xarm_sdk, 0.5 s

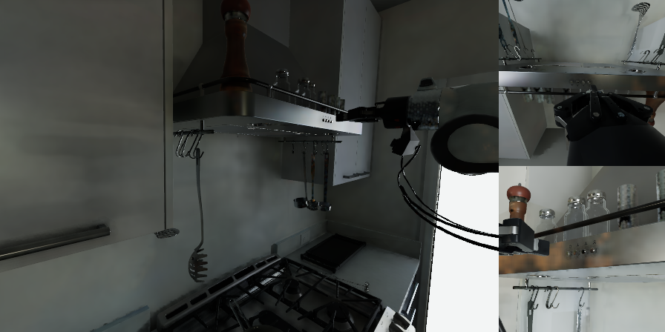R 445 173 780, 95 31 0, -31 95 0, 0. Camera -4 684 693, 89 -45 -9, -45 -89 2
arm.set_servo_cartesian([445.2, 173.5, 779.6, -127.3, 89.7, -109.5])
arm.set_gripper_position(0)

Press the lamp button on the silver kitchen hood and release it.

arm.set_servo_cartesian([480.3, 184.1, 780.6, -106.0, 89.7, -88.1])
arm.set_gripper_position(4)
